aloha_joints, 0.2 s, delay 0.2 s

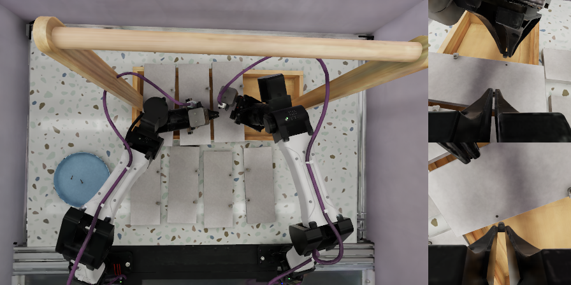R joints 12 127 116 -63 -22 -52, 458 -159 104, 16 43 -89, 93 -37 -1, 9. L joints -26 130 90 21 53 14, 463 -67 122, 17 -97 -19, -98 -17 2, 5. Camera 378 -20 900, 1 -6 -100, -2 -100 5
[-0.456, 2.268, 1.573, 0.369, 0.919, 0.251, 0.05, 0.217, 2.222, 2.033, -1.099, -0.390, -0.916, 0.11]

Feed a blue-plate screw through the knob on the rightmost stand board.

[-0.456, 2.268, 1.573, 0.371, 0.919, 0.251, 0.00, 0.217, 2.233, 2.038, -1.109, -0.387, -0.916, 0.05]
